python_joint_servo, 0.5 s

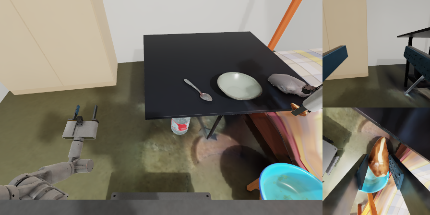R joints -7 27 26 -88 80 99 -12, 458 -546 823, 22 -2 -98, 55 -82 14, 33. L joints -111 -93 114 -12 -26 -71 9, 645 425 623, 97 0 23, 0 -100 0, 94. Torso joints 18. Base. Camera 62 -1 1282, 66 0 -75, 0 -100 0
right.servo_j([-0.115, 0.479, 0.447, -1.540, 1.392, 1.720, -0.207])
right.gripper.move(0.033)
left.servo_j([-1.940, -1.625, 1.990, -0.216, -0.447, -1.243, 0.150])
left.gripper.move(0.094)
torso.move(0.018)
base.move(0.000, 0.000, 0.000)

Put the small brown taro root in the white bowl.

right.servo_j([-0.120, 0.591, 0.494, -1.432, 1.305, 1.699, -0.213])
right.gripper.move(0.000)
base.move(0.000, 0.000, -0.003)
